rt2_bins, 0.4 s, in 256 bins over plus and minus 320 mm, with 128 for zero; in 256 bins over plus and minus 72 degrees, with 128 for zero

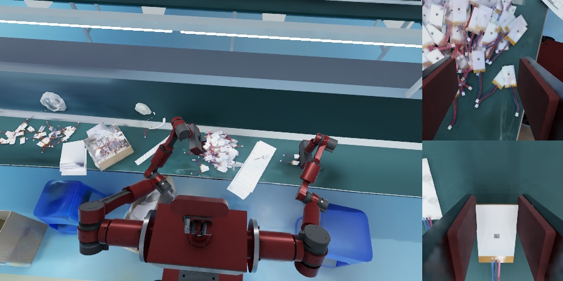R 566 -559 36, 0 0 -100, -100 7 0, 27. L 529 45 201, 9 -41 -91, -97 -23 1, 41. Camera -136 -41 1335, 53 3 -84, 8 -100 1

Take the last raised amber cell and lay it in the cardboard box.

0 128 128 128 128 128 128 194 116 111 135 129 126 107 139
